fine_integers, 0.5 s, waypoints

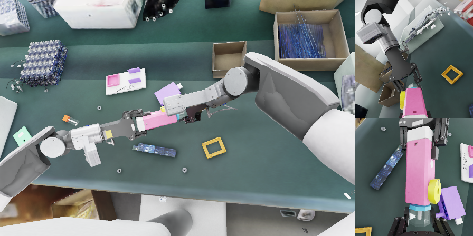R 387 -88 124, -1 67 -75, 93 28 25, 35. L 348 12 154, 36 -88 -30, -74 -7 -67, 40. Camera 152 -204 737, 33 19 -92, 6 -98 -18
38681,-8817,12443,-14580,-21643,-8213,3492,34794,1244,15370,13064,-19648,16879,3990

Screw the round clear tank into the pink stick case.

38808,-9001,12361,-14623,-21639,-8196,2174,35118,1058,15199,5481,-26689,19510,2792
